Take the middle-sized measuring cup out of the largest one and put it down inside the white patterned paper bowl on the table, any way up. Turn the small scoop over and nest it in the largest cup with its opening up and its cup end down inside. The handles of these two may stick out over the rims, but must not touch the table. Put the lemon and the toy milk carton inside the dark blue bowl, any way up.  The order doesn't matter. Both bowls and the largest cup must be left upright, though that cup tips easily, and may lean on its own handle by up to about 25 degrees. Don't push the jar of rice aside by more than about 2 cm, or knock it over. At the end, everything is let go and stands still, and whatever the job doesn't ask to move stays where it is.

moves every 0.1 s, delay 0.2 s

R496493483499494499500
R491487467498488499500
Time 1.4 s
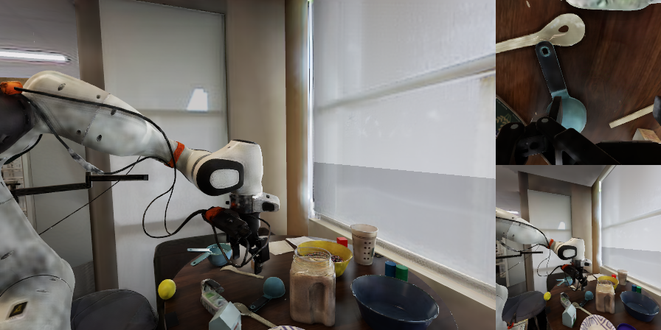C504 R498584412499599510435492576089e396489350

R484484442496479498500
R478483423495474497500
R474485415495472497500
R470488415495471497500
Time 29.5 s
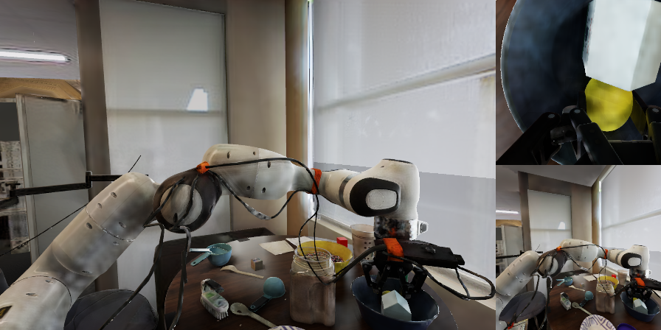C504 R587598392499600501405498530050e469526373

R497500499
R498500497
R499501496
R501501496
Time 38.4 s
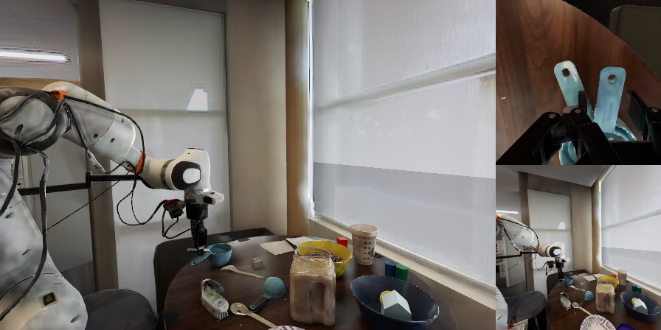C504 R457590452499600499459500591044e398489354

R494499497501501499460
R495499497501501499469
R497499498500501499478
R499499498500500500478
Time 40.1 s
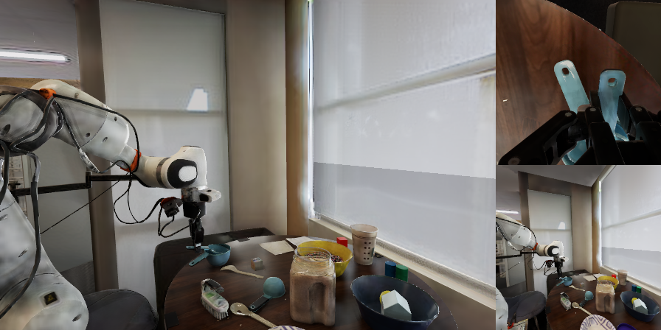C504 R456588452501600502461499592022e396489351

R500496499
R500497500
hold
hold
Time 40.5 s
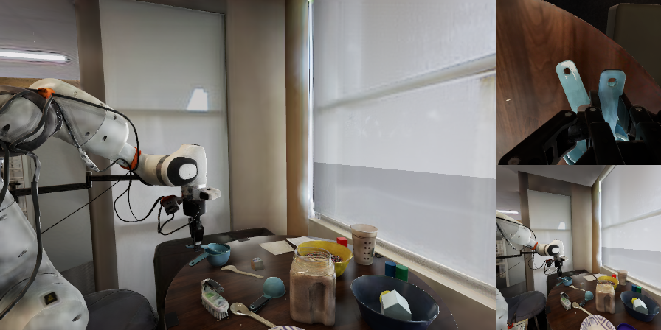C504 R455586451500600500461500592022e396489351

hold
hold
hold
hold
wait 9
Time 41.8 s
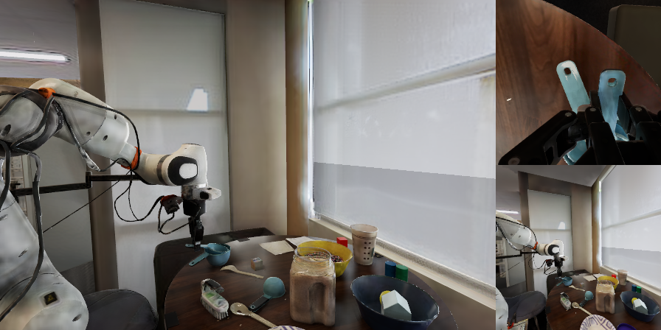C504 R455586451500600500460500592022e396489351

R501488500
R501475499
R503460483
R504450468
R509453441
R512460421
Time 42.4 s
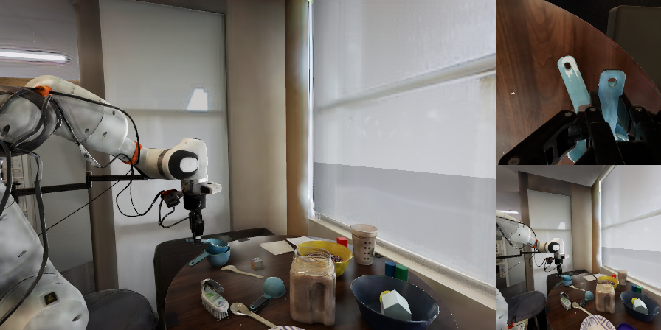C504 R456580451499600499460500592022e395489349

R516471408
R517481403
R520491403
R522497406
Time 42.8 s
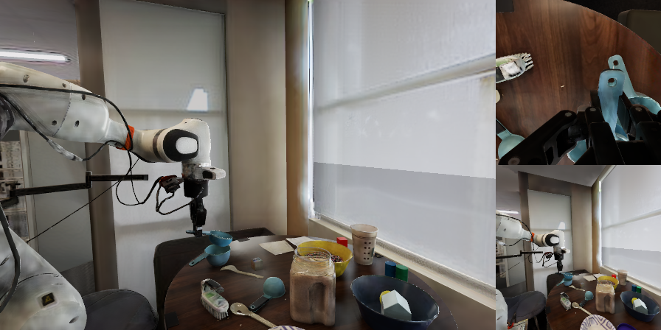C504 R461567431499600499460501592022e388492338

R526503409
R529507412
R534512415
R538515418
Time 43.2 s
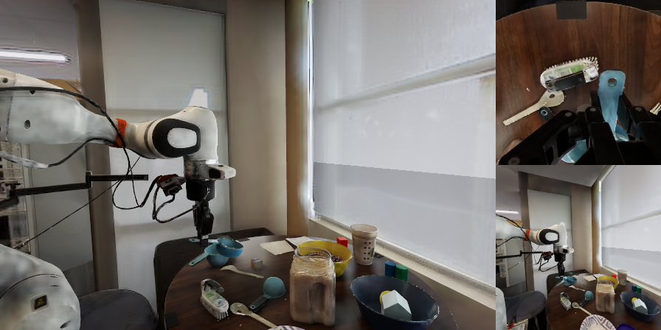C504 R471564403499600499461500592022e379497328

R542518420
R545520422
R549520425
R552520427
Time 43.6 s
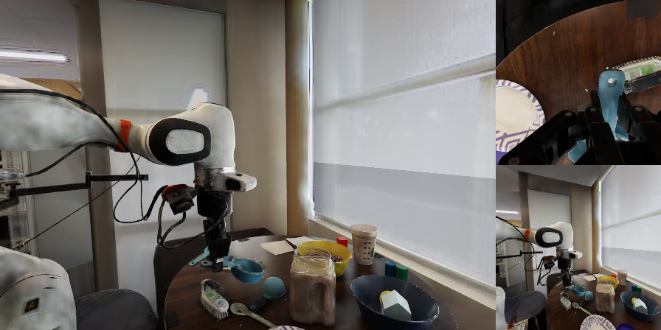C504 R483568377499600500461500592022e376499325

R549516437
R545514445
R535510460
R527507472
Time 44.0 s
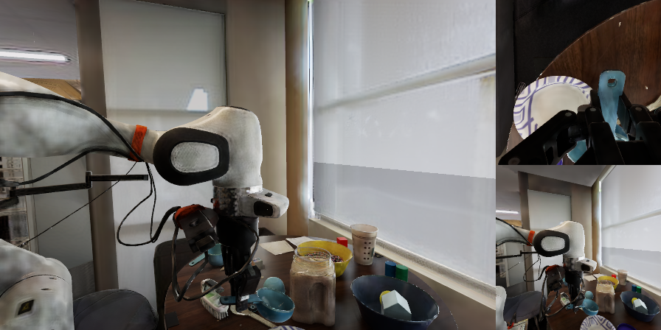C504 R496573355499600501460498592022e380497327

R517503485
R511501492
R507500496
R505500497
